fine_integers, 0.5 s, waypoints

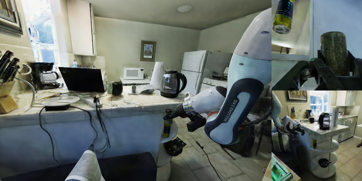R 528 136 -49, 72 3 -69, -3 100 1, 43. Camera 134 617 293, 82 -49 -28, -50 -86 4
52847,13626,-4913,-296,23357,261,4315

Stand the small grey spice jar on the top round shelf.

52814,-2671,-18084,1223,23666,-411,319
